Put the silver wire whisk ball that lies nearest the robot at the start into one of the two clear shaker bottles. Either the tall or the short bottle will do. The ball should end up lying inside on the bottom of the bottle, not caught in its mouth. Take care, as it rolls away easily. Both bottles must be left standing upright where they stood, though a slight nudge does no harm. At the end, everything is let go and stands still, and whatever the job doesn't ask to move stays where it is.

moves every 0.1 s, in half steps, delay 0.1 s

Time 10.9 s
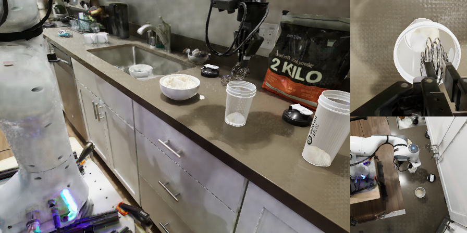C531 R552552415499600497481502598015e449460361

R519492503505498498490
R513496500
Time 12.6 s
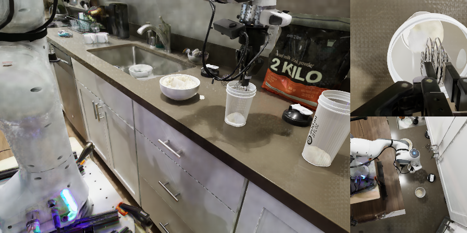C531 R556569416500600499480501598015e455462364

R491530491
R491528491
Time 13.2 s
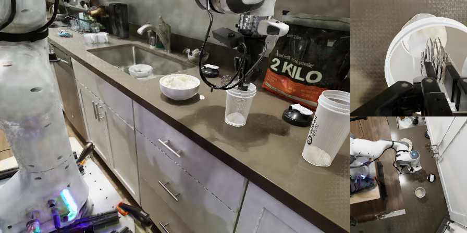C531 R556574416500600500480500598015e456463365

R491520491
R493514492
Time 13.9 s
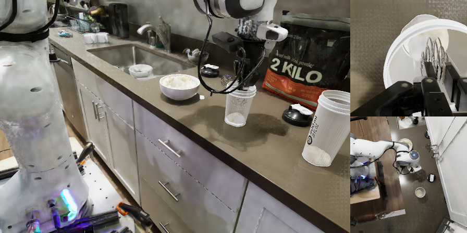C531 R556576415500600500480500598014e457464366

R492500494
R493496496
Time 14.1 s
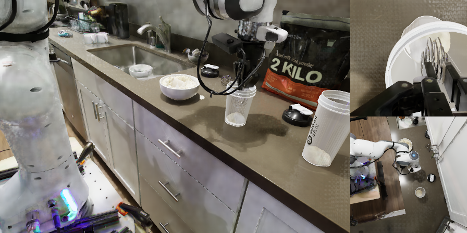C531 R555577415500600500480500598014e457464366

R495494497
R496494498
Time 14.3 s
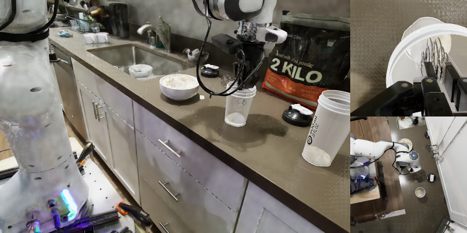C531 R555577415500600500480500598014e457463366

R496494498
hold
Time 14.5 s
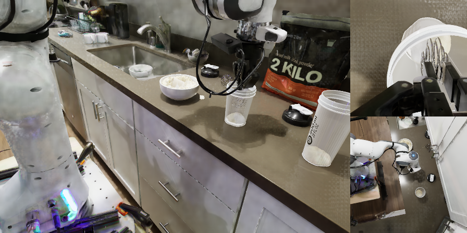C531 R555577415500600500480500598014e456463365

hold
hold
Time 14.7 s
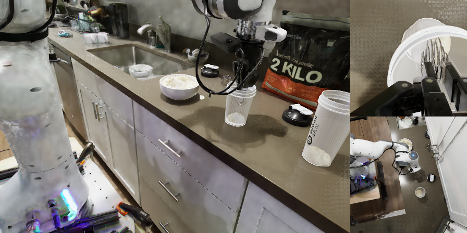C531 R555576414500600500480500598014e456463365

hold
hold
R502502501500500500533
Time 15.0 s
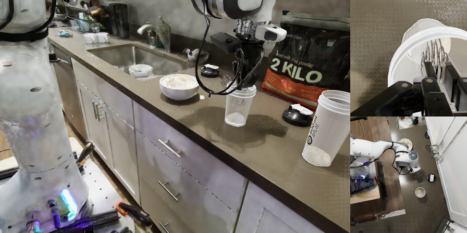C531 R555576414500600500480500598014e456463365

R502502501500500500533
R502502501500500500532
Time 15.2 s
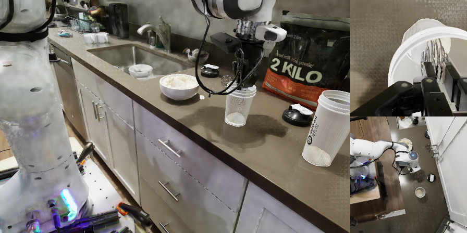C531 R555576414500600500480500598023e456463365

R502502501500500500524
R502502501500500500516
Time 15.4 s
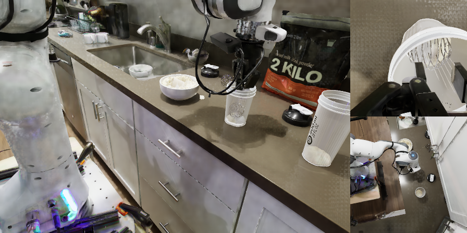C531 R555576414500600500480500598040e456463365

R502502501500500500507
hold
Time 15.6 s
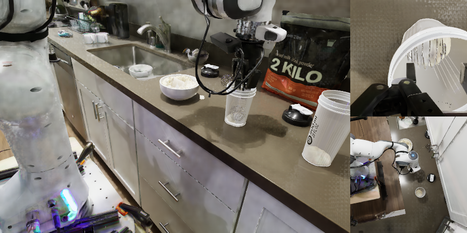C531 R555576414500600500480500598048e456463365

hold
hold
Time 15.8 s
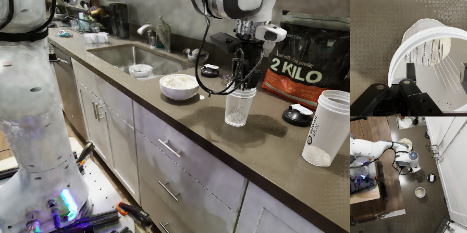C531 R555576414500600500480500598048e456463365

hold
hold
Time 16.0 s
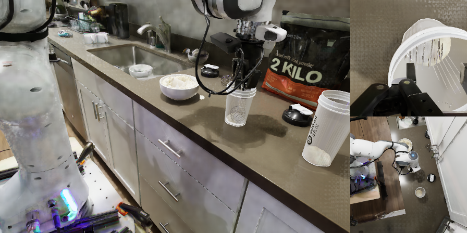C531 R555576414500600500480500598048e456463365

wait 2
R502478501
R502454501
R502420501
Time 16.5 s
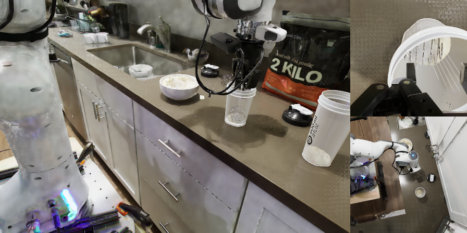C531 R555576415501600500480500598048e455463365

R498390499
R493408496
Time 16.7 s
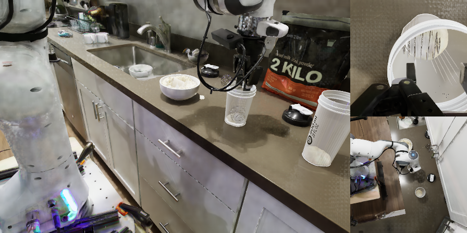C531 R556570415501600501480500598048e454462364

R491436495
R489468494
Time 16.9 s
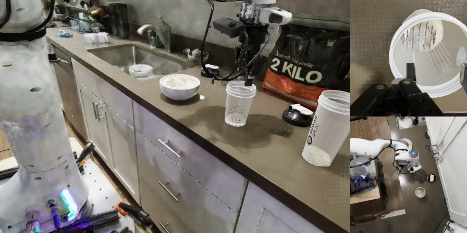C531 R556564415502600501480499598048e452461363

R492486494
R494492494
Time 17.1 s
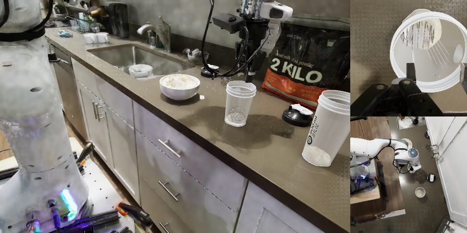C531 R556563415502600501480499598048e452461363

R494492494
R496490495
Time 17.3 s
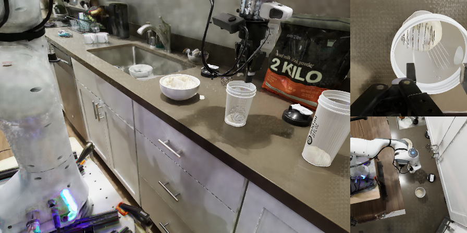C531 R555563415501600501480500598048e452461363

R499492497
R501494498
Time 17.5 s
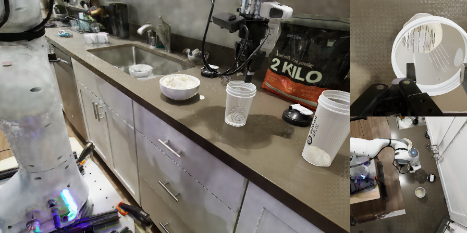C531 R555562415500600500480500598048e452461363

hold
hold
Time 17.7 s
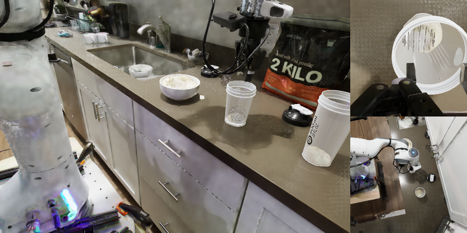C531 R555562415500600500480500598048e452461363

hold
R500470500500500500540
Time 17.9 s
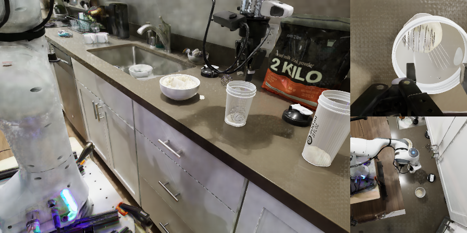C531 R555562415500600500480500598048e452461363

R500440500500500500540
R500414500500500500538
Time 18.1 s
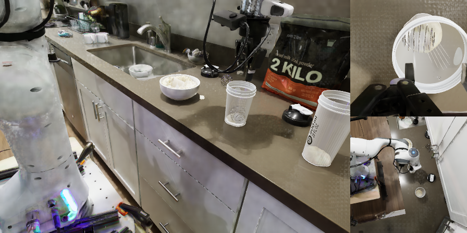C531 R555560415499600500480500598059e451461362

R500398500501500498529
R499426497499500497521
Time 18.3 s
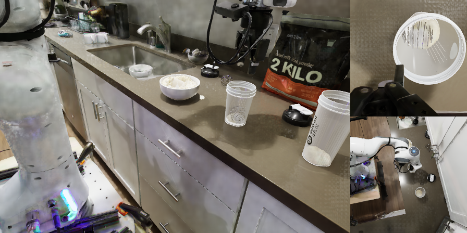C531 R555552415500600500480500598076e450460361

R499458497498500499512
R499488497
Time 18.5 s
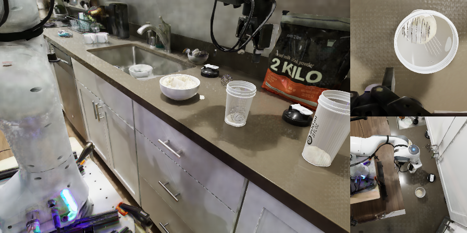C531 R555547415500600501480499598088e449460361

hold
R503506499
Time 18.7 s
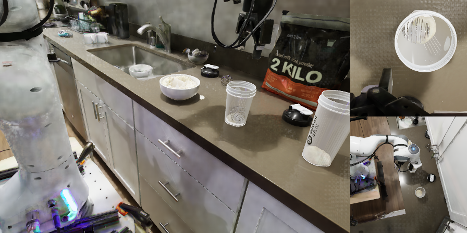C531 R554546415500600500480499598088e448460361

R504506500
R504506502
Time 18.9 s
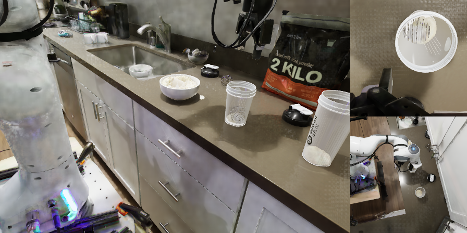C531 R554546414500600500480500598088e448460361

R504506502
R503504504
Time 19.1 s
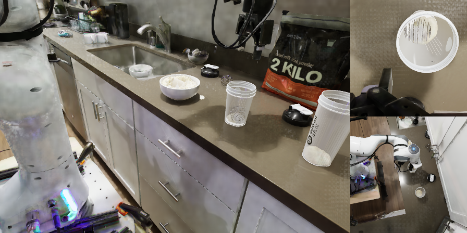C531 R554547414500600500480500598088e449460361

R503502504
R503498504
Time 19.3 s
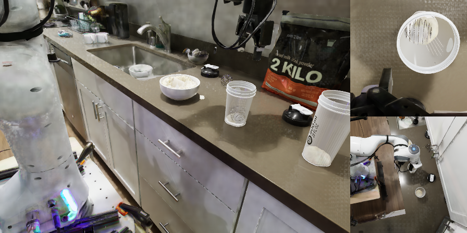C531 R554547414499600499480501598088e449460361

R503498504
R503498504
hold
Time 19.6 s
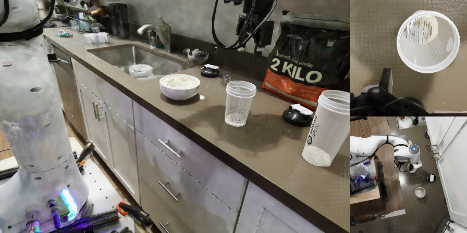C531 R555547414500600499480501598088e449460361

hold
hold
hold
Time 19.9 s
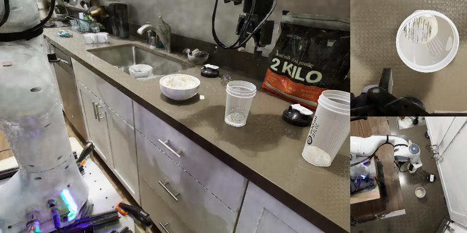C531 R555547414500600499480501598088e449460361

hold
hold
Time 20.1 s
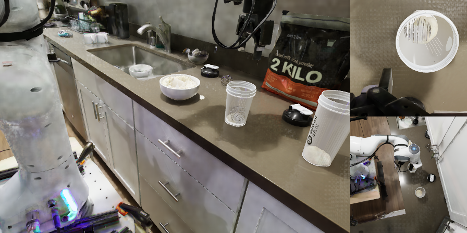C531 R555547415500600499480501598088e449460361

hold
hold
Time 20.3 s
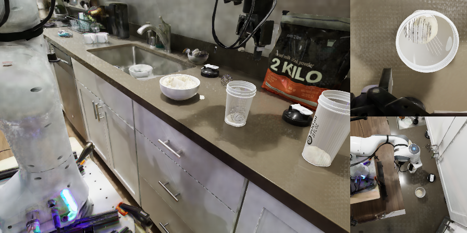C531 R555547414500600499480501598088e449460361

hold
hold
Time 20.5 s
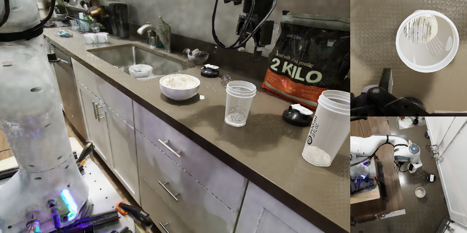C531 R555547414500600499480501598088e449460361

hold
hold
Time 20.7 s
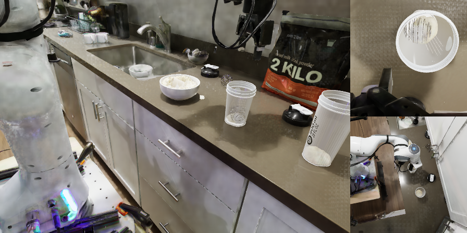C531 R555547414500600499480501598088e449460361

hold
hold
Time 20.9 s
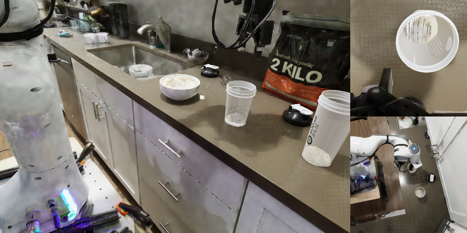C531 R555547415500600499480501598088e449460361

hold
hold
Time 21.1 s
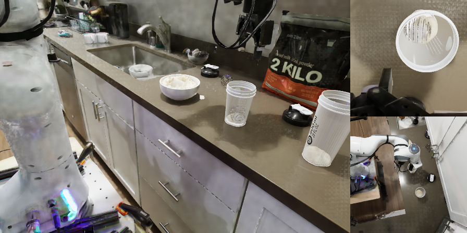C531 R555547415500600499480501598088e449460361

done
